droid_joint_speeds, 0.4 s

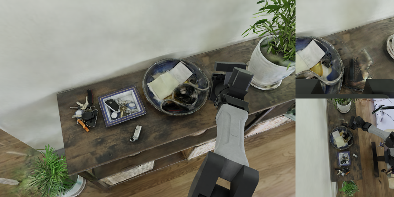R joints -43 129 104 -14 -17 -12, 464 -372 81, 74 -29 -60, -37 -93 -1, 22. Camera 152 3 757, 47 -16 -87, -32 -95 0

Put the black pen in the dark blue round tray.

[-0.05, 0.17, 0.31, -0.20, -0.06, -0.07, 0.71]
